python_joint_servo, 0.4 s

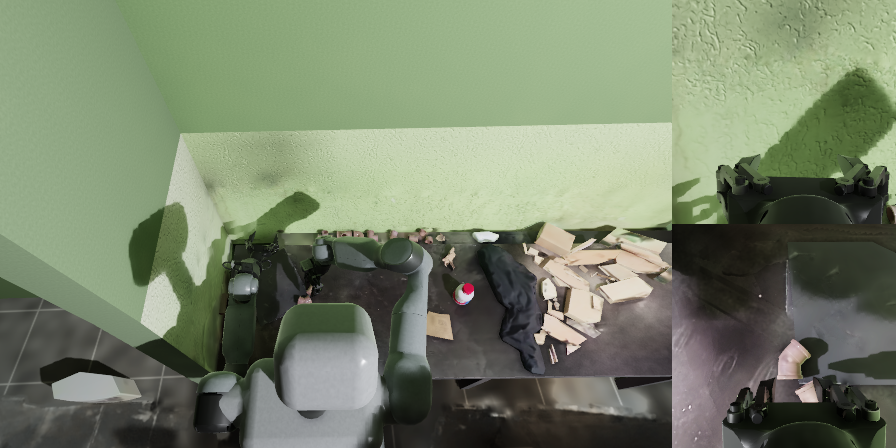R joints 32 79 -102 74 49 -12 -47, 452 46 78, -16 23 -96, 87 48 -3, 45. L joints 54 -80 -30 -97 -5 30 8, 653 219 219, 95 -13 -28, -14 -99 -1, 89. Camera -87 -47 1479, 53 -1 -85, -2 -100 1
right.servo_j([0.558, 1.376, -1.780, 1.297, 0.852, -0.207, -0.818])
right.gripper.move(0.045)
left.servo_j([0.944, -1.389, -0.524, -1.691, -0.079, 0.516, 0.139])
left.gripper.move(0.089)

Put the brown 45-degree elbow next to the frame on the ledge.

right.servo_j([0.484, 1.403, -1.791, 1.256, 0.838, -0.202, -0.776])
